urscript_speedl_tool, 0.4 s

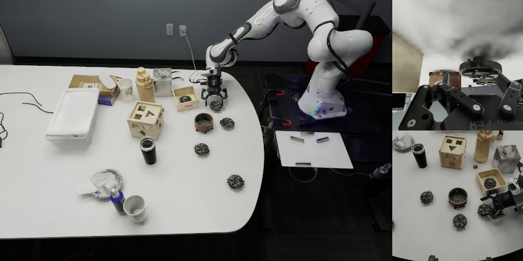R 105 1107 1092, 2 61 -79, 100 1 3, 88. Camera 1140, 0 77 64, 100 0 0

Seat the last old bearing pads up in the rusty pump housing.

speedl(in_tool([-0.002, 0.000, -0.038, 0.00, 1.21, 0.01]), a=5)
rq_move(3)
